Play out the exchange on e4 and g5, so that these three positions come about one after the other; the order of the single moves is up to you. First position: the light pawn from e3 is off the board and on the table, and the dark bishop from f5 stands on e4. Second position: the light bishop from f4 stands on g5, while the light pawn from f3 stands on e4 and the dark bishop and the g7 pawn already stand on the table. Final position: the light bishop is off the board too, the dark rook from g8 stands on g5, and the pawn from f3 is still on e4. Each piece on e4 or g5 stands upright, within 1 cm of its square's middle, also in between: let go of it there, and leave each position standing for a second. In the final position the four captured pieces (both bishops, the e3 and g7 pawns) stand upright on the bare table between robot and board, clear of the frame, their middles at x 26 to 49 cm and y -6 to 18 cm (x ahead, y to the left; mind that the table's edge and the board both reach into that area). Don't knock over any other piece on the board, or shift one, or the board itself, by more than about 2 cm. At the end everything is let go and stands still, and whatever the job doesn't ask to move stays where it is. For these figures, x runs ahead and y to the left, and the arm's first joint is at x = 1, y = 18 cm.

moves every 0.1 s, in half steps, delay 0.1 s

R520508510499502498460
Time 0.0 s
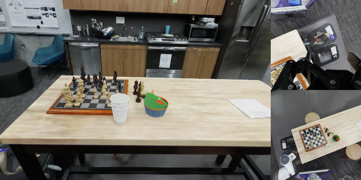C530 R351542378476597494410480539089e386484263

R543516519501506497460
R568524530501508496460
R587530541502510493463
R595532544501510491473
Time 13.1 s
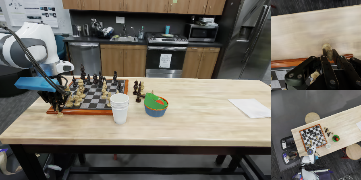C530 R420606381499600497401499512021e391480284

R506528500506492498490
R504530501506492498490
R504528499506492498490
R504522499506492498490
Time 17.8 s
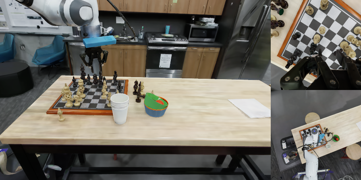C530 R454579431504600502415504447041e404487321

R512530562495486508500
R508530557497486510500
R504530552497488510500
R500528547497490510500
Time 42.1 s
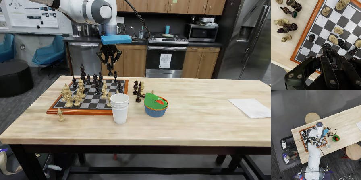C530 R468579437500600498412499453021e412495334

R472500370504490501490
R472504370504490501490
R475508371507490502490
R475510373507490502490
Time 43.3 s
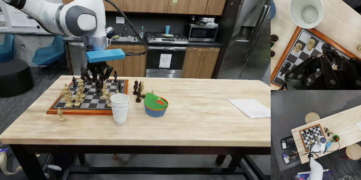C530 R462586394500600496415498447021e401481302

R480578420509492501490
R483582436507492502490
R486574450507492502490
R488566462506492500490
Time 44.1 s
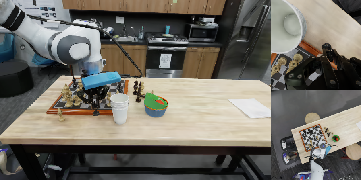C530 R459604383500600498417499444021e400480299

R500530483504496501490
R499528485504496501490
R499530485505496502490
R499530485505496502490
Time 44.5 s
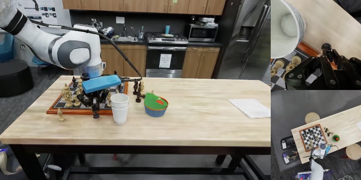C530 R459607383501600497418499443021e401481300

R499530485505498502490
R497524486505498502490
R495518487505498502490
R495512487505498502490
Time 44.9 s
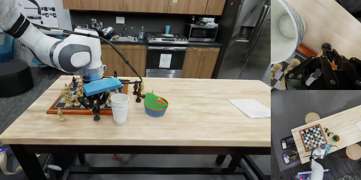C530 R460609382501600497418499443021e402481302

R495510487507498502490
R495510487507498502490
R495510487507498502490
R493508488
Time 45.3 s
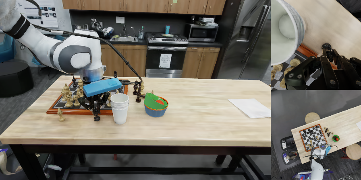C530 R460610382501600498418500443021e402481302

R493502492
R492500495
R490500495
R492500496
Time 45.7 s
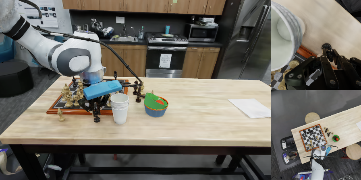C530 R460611381500600500418500442021e402481301

R494500500
hold
hold
hold
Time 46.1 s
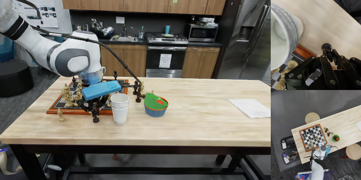C530 R459611381500600500419500442021e401481300

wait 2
R501500502498500501519
R503500501498500501519
R503498501498500501519
R502498499498500501512
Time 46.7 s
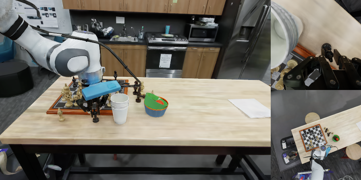C530 R459611381500600500419500442032e401481300

hold
hold
R502458506498496501500
R503416509500492500500
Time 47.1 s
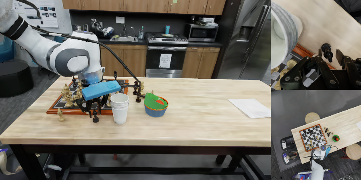C530 R459611380500600500419500442040e401480300

R499386532500484500500
R494370549501480497500
R490390565501478497500
R487416577501480496500
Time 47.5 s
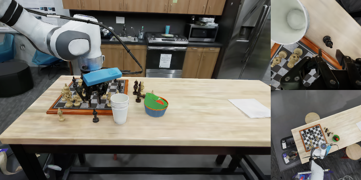C530 R458597385498600500422499437040e399480296

R489446576499482496500
R489470583497482499500
R493484592496482499500
R496494595496484499500
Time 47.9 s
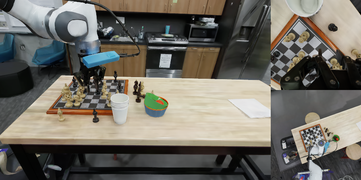C530 R455587396500600501428501430040e399480298

R494500602496482499500
R493504605497480499500
R494506602498478501500
R494506600498478501500
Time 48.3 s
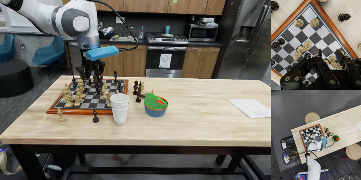C530 R453586409500600501435501424040e401482307

R495506593498480501500
R497506586498482501500
R498504575498484501500
R501504555498488501500
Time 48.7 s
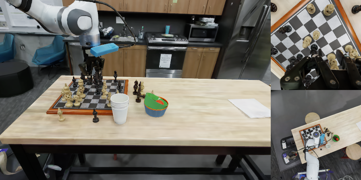C530 R451587421500600500443500418040e403485316

R500504547498490501500
R500504540498492501500
R498504537500492500500
R500504534500494500500
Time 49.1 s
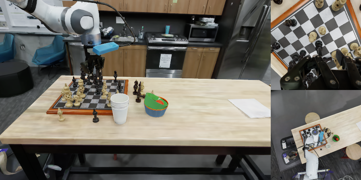C530 R451587427500600500447500415040e404487322

R499506532500494500500
R498506530498494501500
R498506530498494501500
R499504526
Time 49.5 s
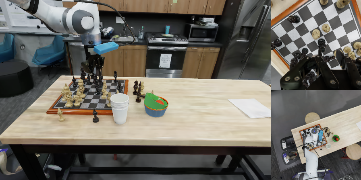C530 R450588430500600500449500414040e405488324

R501504521
R501502515
R502500512
R502500510
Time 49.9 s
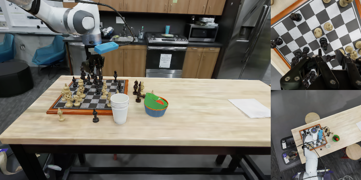C530 R450588432500600499450500414040e405489326

R501500508
R501502508
R502502506
hold
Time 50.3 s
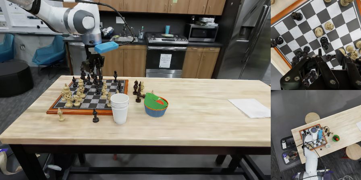C530 R450588433500600499450499413040e405489327

hold
hold
hold
hold
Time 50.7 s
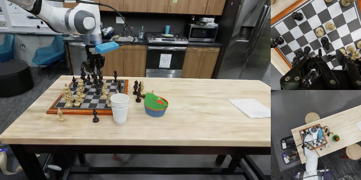C530 R450588434500600499450499413040e406490327

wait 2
R499526498
R499548496
R501566496
R502558499
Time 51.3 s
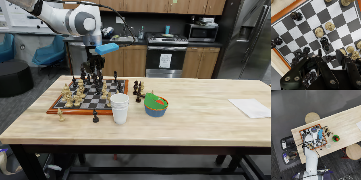C530 R450591433500600498450498413040e406490328

R503552501
R503542501
R501538502506498498500
R500534500506498498500
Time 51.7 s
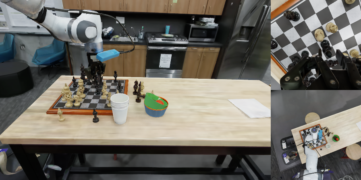C530 R450598433499600497450497413040e407492331

R500530500
R500528500
R500526500
R500526500
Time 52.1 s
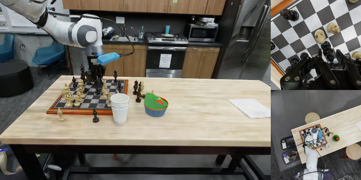C530 R450602433499600498451498413040e408493332

R500524500
R500518500
R500514500
R500508500
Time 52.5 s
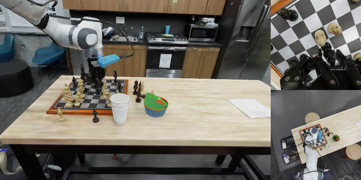C530 R450604433499600498451498413040e408493333

R500506500
R500506500
R500506500
R499506498
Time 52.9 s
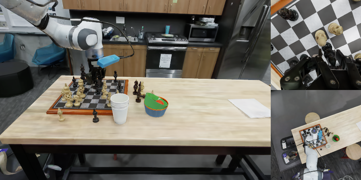C530 R451605433500600498451498413040e408493333

R499502496
R499498496
R499496496
R497494497
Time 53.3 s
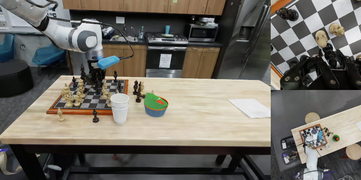C530 R451606434500600499451500413040e408493333

R497494497
R499494496
R499496496
hold
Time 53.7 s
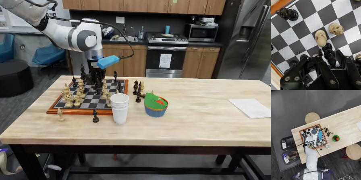C530 R450606433500600500451500413040e408493332

hold
hold
hold
hold
R501500502500500500460
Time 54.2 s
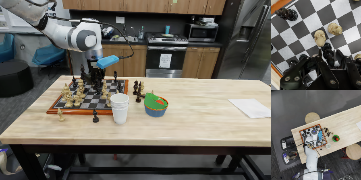C530 R450605433500600500451500413040e407493332

R501500502500500500460
R501500502500500500463
R501500502500500500472
R501500502500500500475
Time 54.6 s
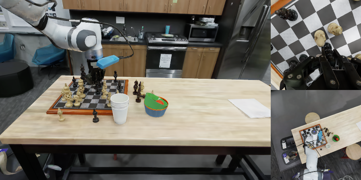C530 R450605433500600500451500413026e407492331

R501500502500500500475
R501468502500500500475
R501438502
R501440502
R499454498
R501476496
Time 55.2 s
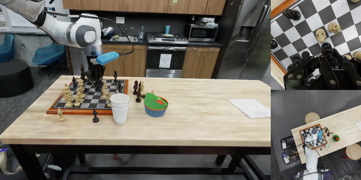C530 R450600434500600501451501413026e407491330

R501492496
R501500496
R501500496
hold
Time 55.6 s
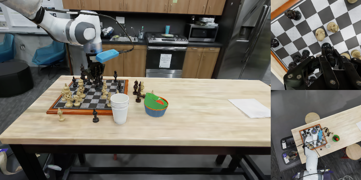C530 R450598433500600501451501413026e407491329

hold
R503498503
R503500503
R503502503
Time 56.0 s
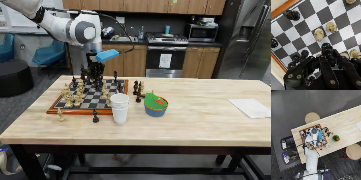C530 R450597433500600500451500413026e407491329

R503502503
R503504503
R503504501
R503504501
hold
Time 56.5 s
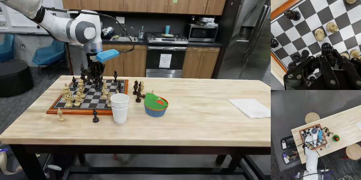C530 R450598433500600500451500413026e407491329

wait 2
R500484494500504500490
R497470486500506500490
R488458460500510500490
R476450434500516500490
